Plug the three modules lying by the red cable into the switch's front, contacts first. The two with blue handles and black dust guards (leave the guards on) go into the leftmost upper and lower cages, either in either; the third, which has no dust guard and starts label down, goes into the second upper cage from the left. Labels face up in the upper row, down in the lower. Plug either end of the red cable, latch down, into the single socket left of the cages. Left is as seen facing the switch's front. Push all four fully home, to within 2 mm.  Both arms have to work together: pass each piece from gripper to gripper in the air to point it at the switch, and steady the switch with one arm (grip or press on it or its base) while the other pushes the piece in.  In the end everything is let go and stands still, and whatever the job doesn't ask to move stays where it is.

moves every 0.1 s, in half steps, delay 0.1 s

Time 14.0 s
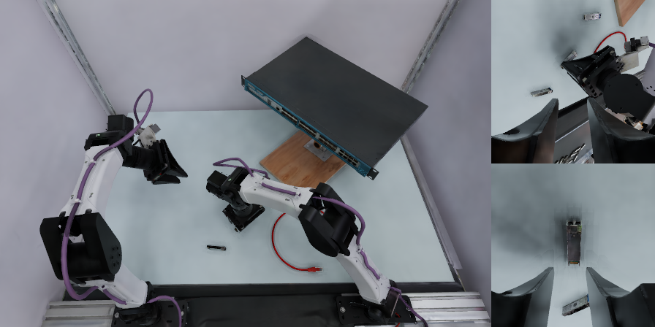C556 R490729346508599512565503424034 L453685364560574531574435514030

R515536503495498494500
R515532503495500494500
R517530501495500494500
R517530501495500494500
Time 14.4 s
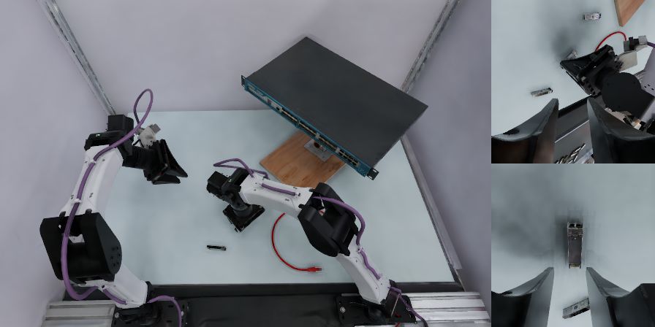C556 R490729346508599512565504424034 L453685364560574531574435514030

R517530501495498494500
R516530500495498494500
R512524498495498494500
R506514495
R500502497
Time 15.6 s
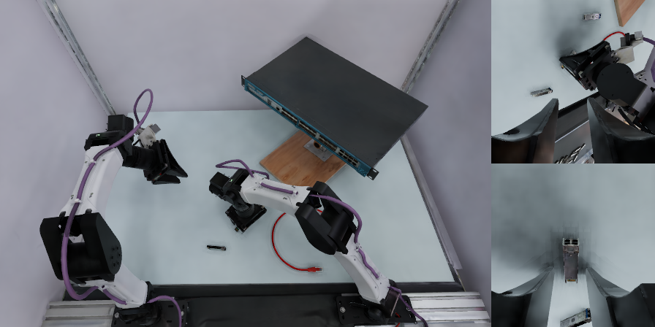C556 R492733347510599510565501424028 L453685364560574531574435514030

R500502500500500500478
R498502501501502502489
R498500501501502502489
R498502501501500502489
R500490503
R498478501
R501450502504494499490 L516500497499504498516
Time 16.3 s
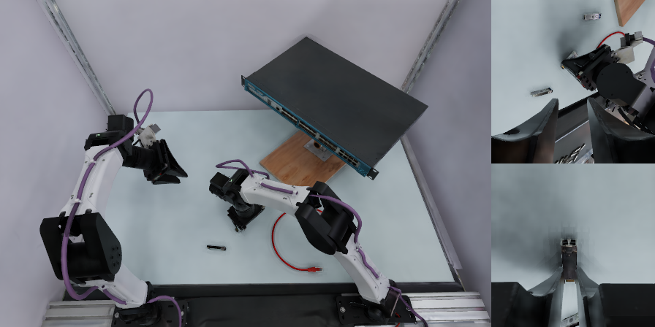C556 R492733346511599509565500424012 L453685364560574531574435514030

R503422503509488495490 L532498494498508494516
R512406505524462488490 L552498490495512491512
R522398508539440480490 L569498486492516488500
R537404500552416466490 L587496482489518483500
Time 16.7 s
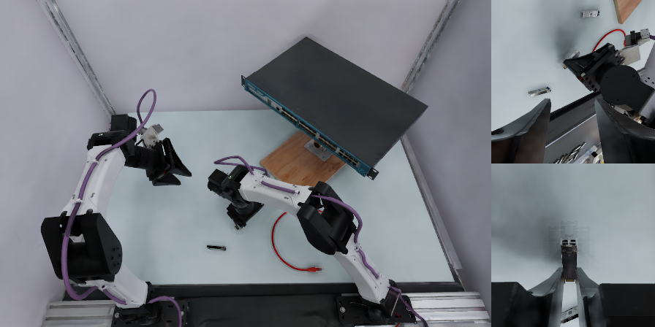C556 R493729347513598513570500429012 L456684363561574529574434513045

R541400499563404460490 L595496480486520480500
R542392506569398455490 L603498476483520477500
R539388515575398452490 L607496475482522476500
R535380523577404448490 L607492475481522474500
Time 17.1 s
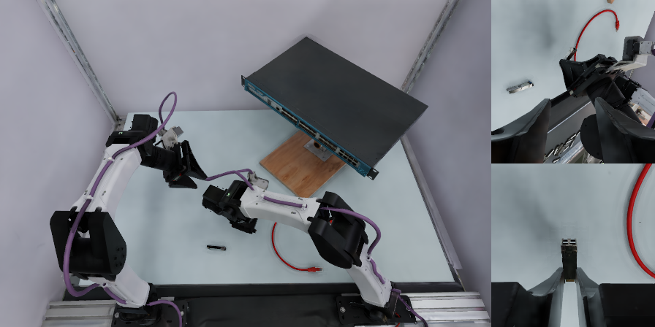C556 R500721342520587545596492473012 L471685359568571516571430509045

R532372525580408446490 L605492472481520474500
R527366532580416440490 L597490475481518474500
R526366533580424437490 L591486475482518476500
R521370537576440435490 L583486477483516477500
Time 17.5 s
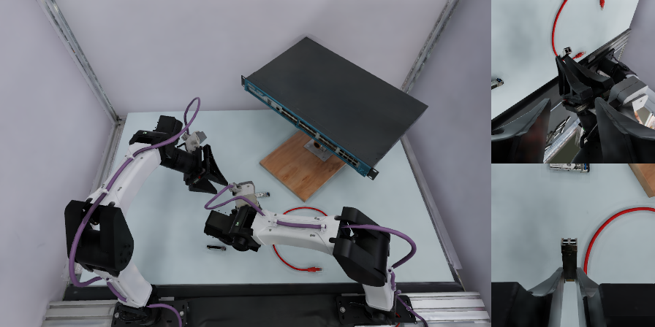C556 R507711341515564575593465512012 L485685355575566503565425508045

R521376534571452435490 L578486478485516479500
R516384531563466441490 L570484480487514482500
R517392523557476447490 L564484483489514483500
R514398517549486456490 L555484485490512485500
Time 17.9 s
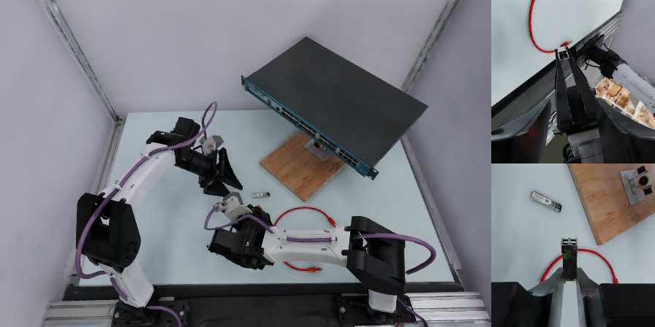C556 R511704344511540591570432521012 L494684352579561494562422508045

R512404511544492465490 L551486486490510485500
R508416506534498482490 L537488487492508488500
R505428503525500495490 L526490494494506490500
R503436500519502504490 L516490497495504491500
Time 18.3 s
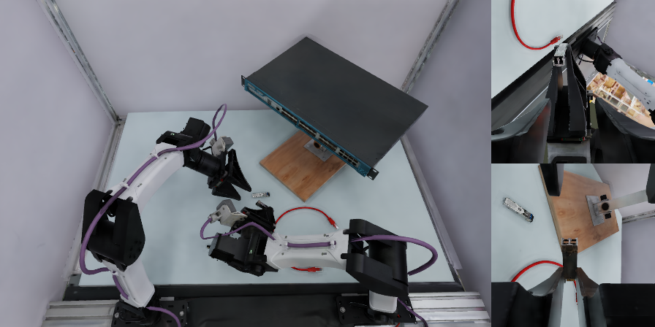C556 R512700345512527595554418516012 L499684350580559490559420509045

R502442499516502510490 L514492498496502493500
R500444497516502513490 L513492497496502493500
R500446497514502514490 L513492497496504493500
R500452497513502512490 L510494497498504494500
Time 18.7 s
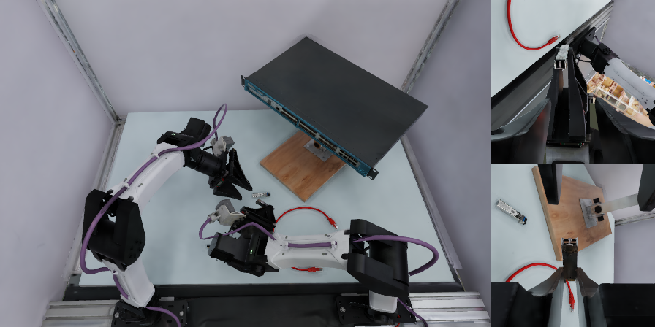C556 R512696346512524596555417514012 L499683350581557490558419509045

R502468499511502509490 L507496496
R502490499505502503490 L503498497
R500504500
R500510500
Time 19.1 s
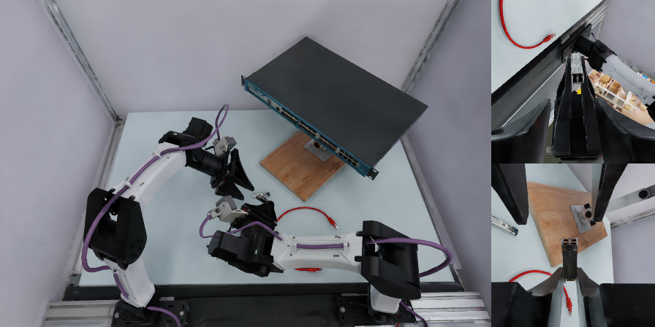C556 R512691345512520597559420509012 L500683350582556488557418509045

R499510498
R500510500
R499510498
R500510500
R500510500
R499510498
R500510500
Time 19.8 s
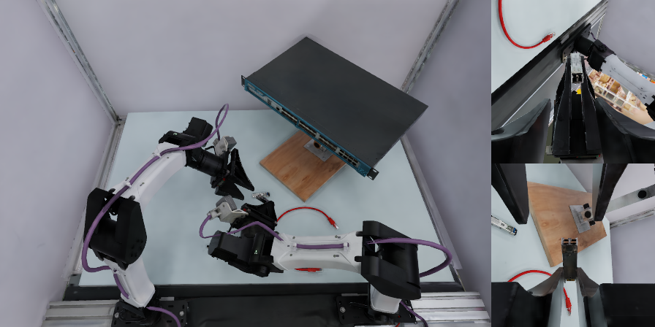C556 R512691345512519597559419509012 L500683350582555488556418509045

R498508501
R497504500
hold
hold
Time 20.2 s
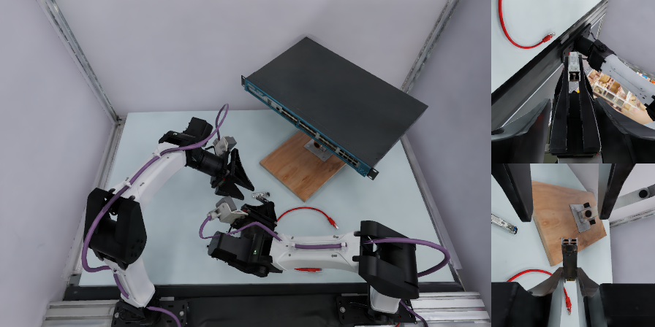C556 R512692345513520597558419509012 L500683350582555488556418509045

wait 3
L516510497501498502500
L527516495504496502500
L536522493505494503500
L532526494505492503500
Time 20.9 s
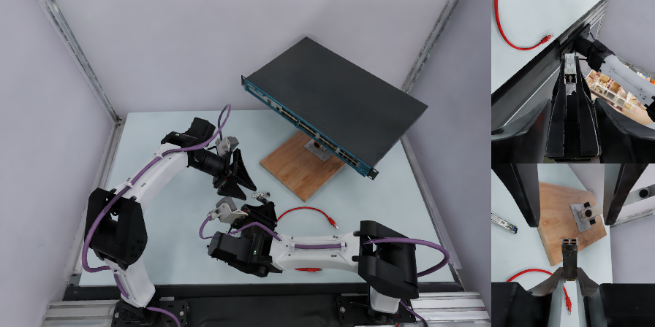C556 R512692345513520597558419509012 L503683349583555488556418509045

L518516500507490505500
L512508505510490502500
L511502507508492501500
L513504502508494501500
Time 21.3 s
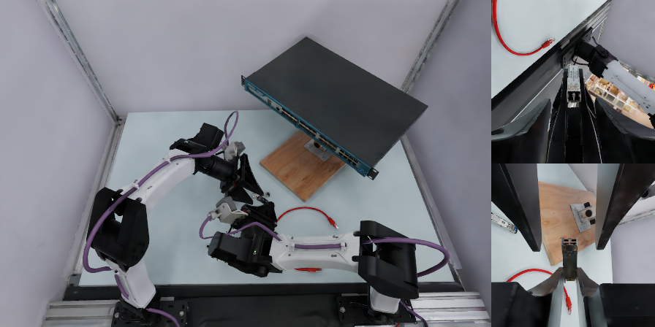C556 R512692345513520597558419509012 L507687349582556489557418510045

L513508500507496502500
L513512500504496502500
L510514499504496502500
L506512500503494503500
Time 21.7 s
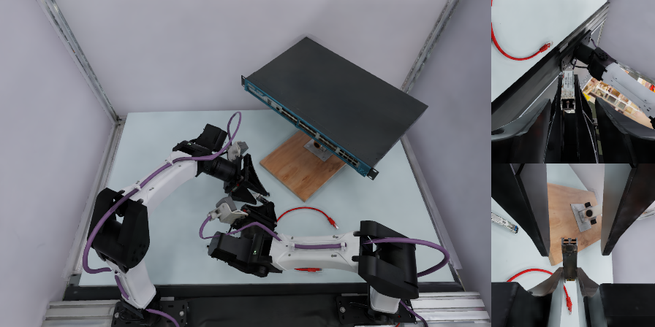C556 R512692345512520597558419509012 L510687348583555490556418508045

L501512502503494503500
L498512501503494503500
L497510500503496503500
L497510500503496503500
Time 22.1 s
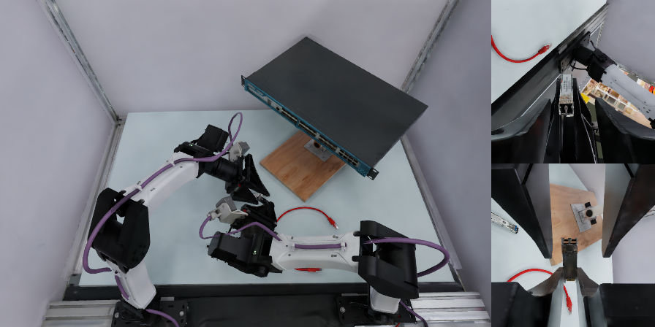C556 R512692345512520597558419509012 L510687349583555490556418508045

L497508500503496503500
L497506500
hold
L498494501
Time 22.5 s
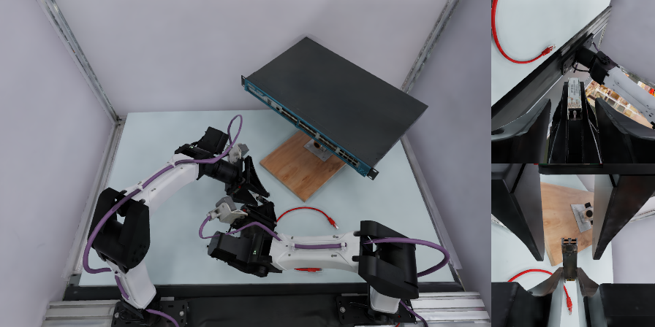C556 R512692345512520597558419509012 L510690349582557491558419510045

L500490500
L500494500
hold
hold
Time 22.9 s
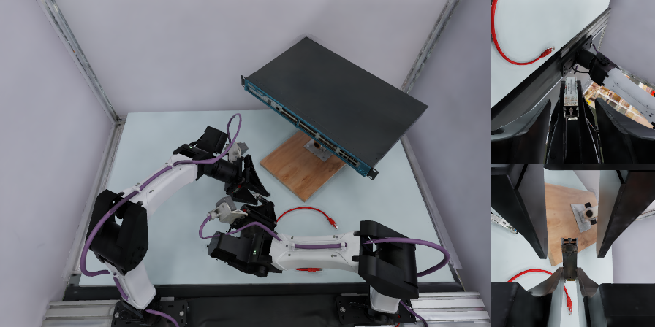C556 R512692345512520597558419509012 L510688349582557493557418508045

hold
L499502498498500501460
L499502498498500501460
L499502498498500501466
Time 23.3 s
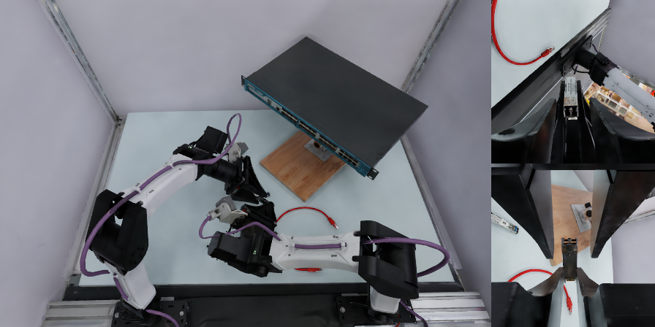C556 R512692345513520597558419509012 L510688349582557493557418508013

L502500499498500501487
L502500499498500501487
L500500500500500500487
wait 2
R500502500500500500518
R500502500500500500518
R500502500500500500517
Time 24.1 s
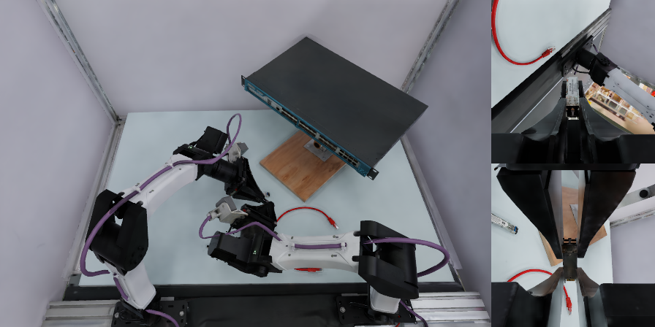C556 R512692345513520597558419509020 L510688349582557493557418508013

hold
hold
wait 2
R498496479
R495490457
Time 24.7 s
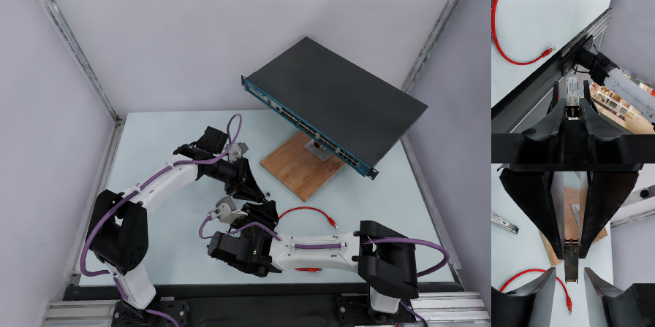C556 R512692345512520597558419509029 L510688349582557493557418508013

R497490450499500498510 L500492513513502497490
R507490455497502497510 L499484527528502492490
R535484494486504493540 L499470545549504487490
R550474528475504492536 L499456564571506482490
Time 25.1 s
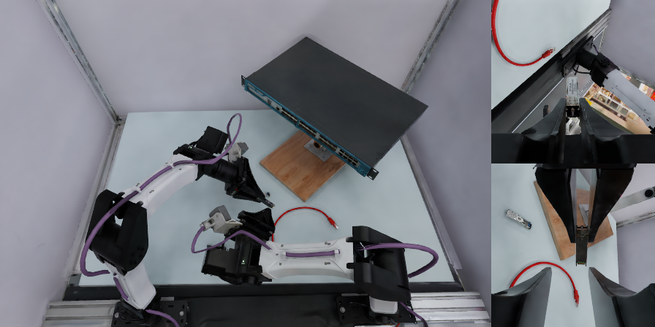C556 R508691338510523597559421513047 L510688350583556495556418504013

R553460563472494495527 L498438578591506481490
R555442587475486498500 L494428592604506480490
R552432595486468496500 L493424597614504482490
R537430597495454491500 L493422600618504484490
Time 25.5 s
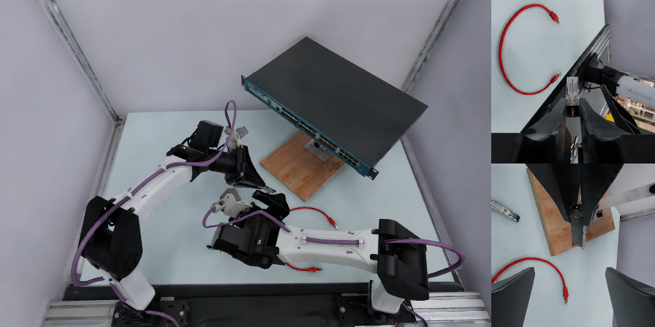C556 R517686348510535593560423523074 L510680359587547513549418469013

R527436590509440479500 L493424597622502489490
R515430589524432472500 L492420596624500492490
R507424583540426464500 L487418590623496493490
R502412577555426456500 L483412585621494494490
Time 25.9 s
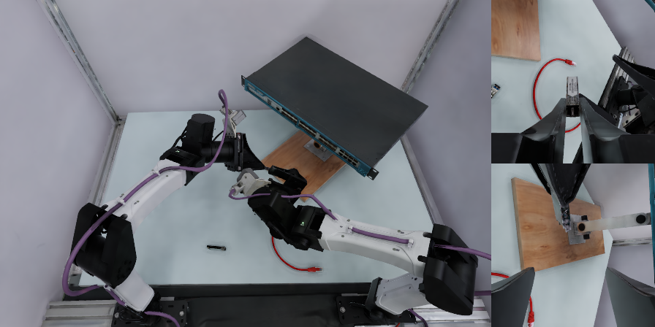C556 R526680361491533594544417534074 L510673369590532530544441433013

R503400568566432454500 L481410579614492495490
R508390559573438454500 L480406575608490498490
R517390551573450459500 L487410571595488498490
R528392545570460465500 L493414569585486499490
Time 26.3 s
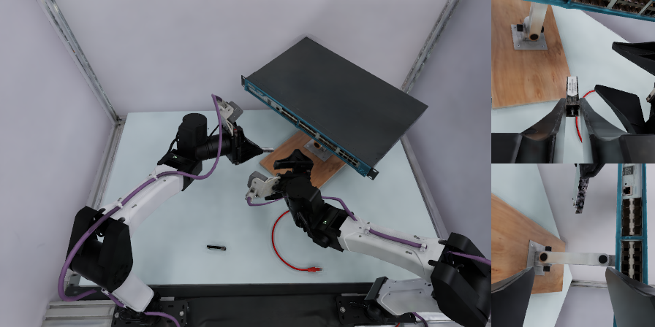C556 R530674372471516594515404522074 L509666377589516542545474414013

R529408538556470476500 L503428566566488497490
R530424529542476485500 L515446564550490497490
R516442513530482493500 L514464551533492498490
R504456499523486496500 L509474542524492498490
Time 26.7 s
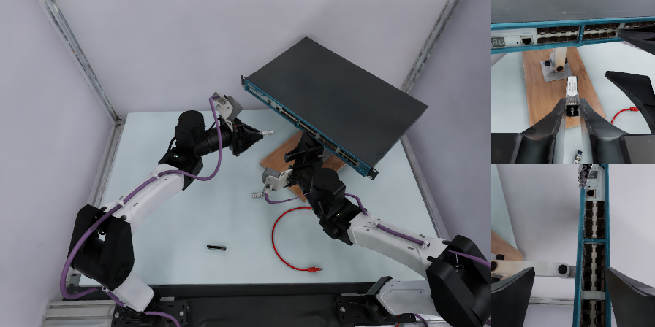C556 R537667379465504594505400506074 L510660383588506546547492412013

R497466490517488499500 L504476526519494497490
R498472488514490501500 L504474520519496497490
R504476489511494501500 L506476519516496497490
R507476489511496501500 L504478517514496498490
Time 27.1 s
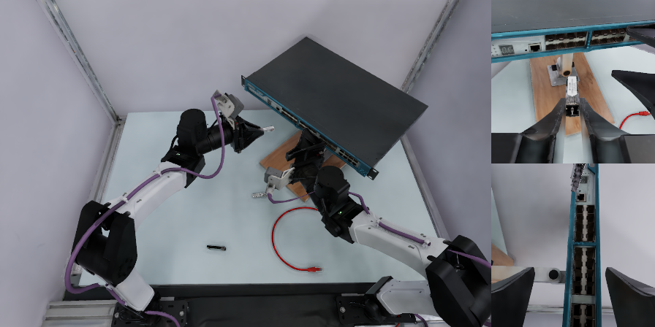C556 R536665380460501592503400503074 L510659385588504548548496412013

R506478492511498501500 L503482516512496498490
R505482496508498501500 L502488512507498499490
R503492500 L501494507
hold
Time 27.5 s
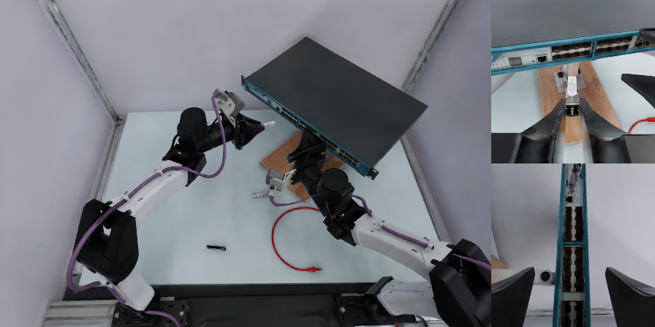C556 R536662378459497591503400498074 L510657387587501549549500413013

hold
R500504500
R502504499
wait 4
R513502515498500501495 L508500504
R524500525500502500495 L514496507500500500490
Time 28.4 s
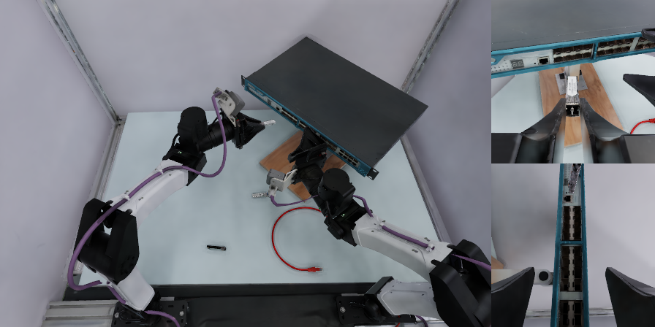C556 R536662378459496591503400497074 L511656388587500549549501413013

R525500526 L516498507
R516500525 L515502506
R507500523 L514504507
R505498525 L512504508498500501490
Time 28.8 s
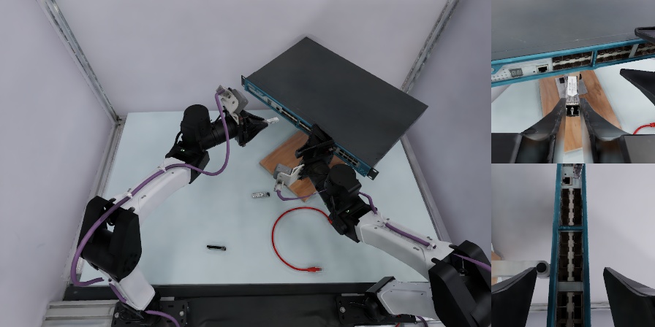C556 R542662382461496592503400497070 L513655389587499549549502413013

R505498525 L511504507
R501496523 L508508504
R493492516501496502465 L510508505
R490490513501496502465 L512504505498498501490
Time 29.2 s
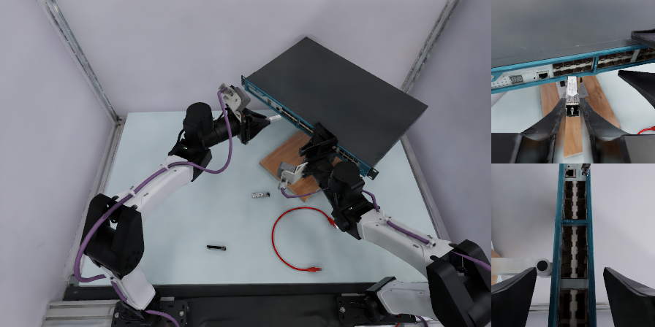C556 R544663384461497592502400498061 L515654390587499548548502413013

R489488512503496503474 L515504508
R491498511498496501493 L514506507
R491498511498496501493 L508508506
R491498511498496501493 L503510503
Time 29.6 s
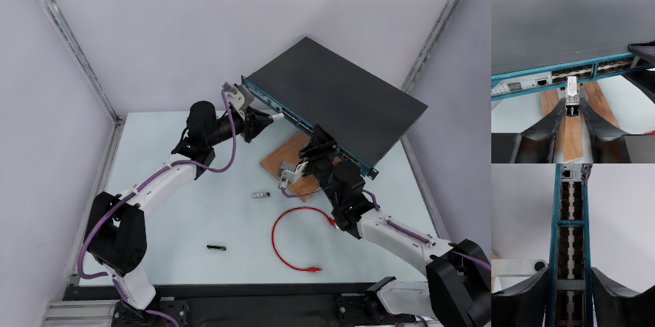C556 R544662384461496592503400497042 L517653391587498549549503413013

R491498511 L498510501
R491496511 L500510500
R491498511 L500510500
R491498511 L500510500
R491498511 L500508500
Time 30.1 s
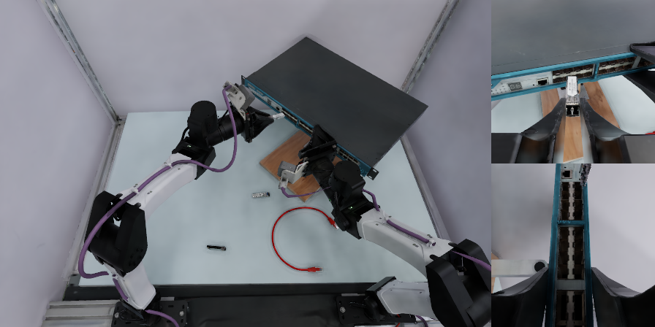C556 R544662384460496592503400497042 L517654391587499549549502413013

R491498511 L500504500
R489498509
R489498509
R491498511
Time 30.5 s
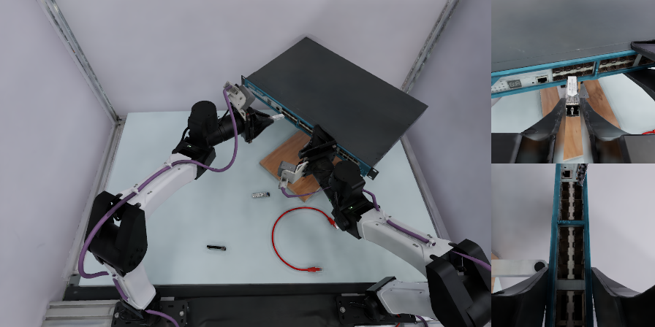C556 R544662384460496592503400497042 L517654391587500549549502413013

R491496511
R489498509
R489498509 L503500500
R489498509 L504500502
R491498511 L505500503498502501490
R491498511 L507498505
R491498511 L504494505
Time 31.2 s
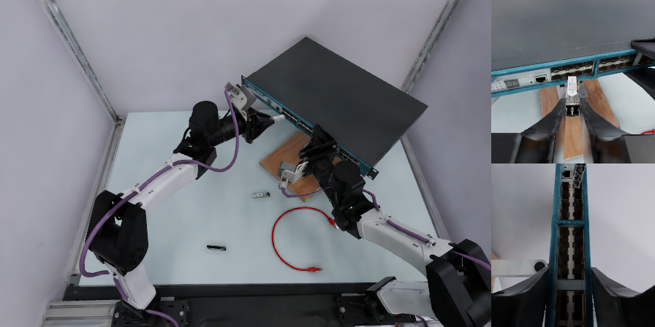C556 R544662384460496592503400497042 L517655391587500549549501413013

R491498511 L501494502
R491496511
R489496509
R491498511
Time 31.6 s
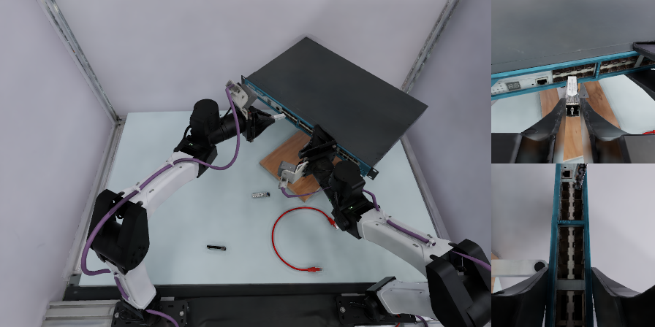C556 R544662384460496592503400497042 L518655392587501549549501413013

R491498511
R491498511
R489498509
R489498509
R491498511
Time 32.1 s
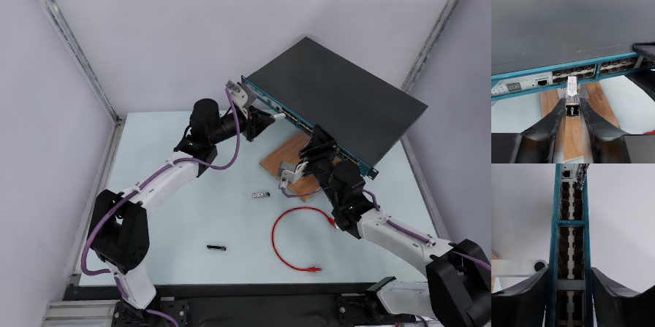C556 R544662384460496592503400497042 L518654392587501549549501413013

R491498511
R491498511
R491498511
R489498509
R489498509 L501500502
R491498511 L501500502500500503490
R489498509 L503500500
R491498511
R491498511
R491498511 L502504499
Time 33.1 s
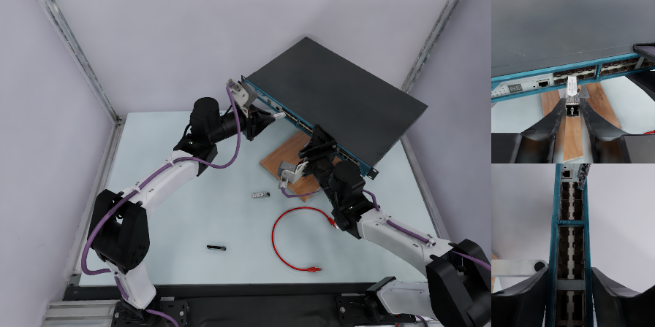C556 R544662384460496592503400497042 L518654392587501549549502413013

R489498509
R491498511
R491498511
R491498511
R489498509
R491498511
R491498511
R491498511
R491498511
R491498511
R491496511 L501500502
R491498511 L504502502
R491498511 L505504503502500499490
R491498511 L507502505
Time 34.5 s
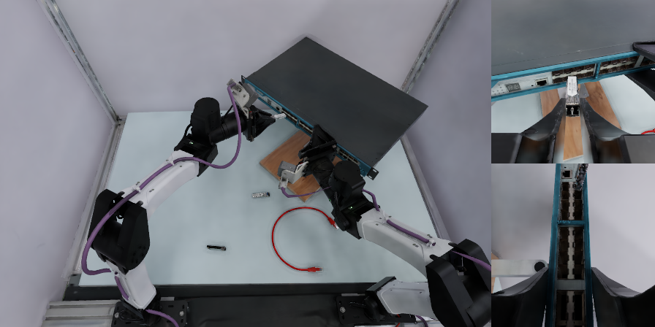C556 R544662384460496592503400497042 L518655392587502549549502413013

R491496511 L504498505
R491498511 L503494503
R489498509 L501490502
R491498511 L501488502505500496490
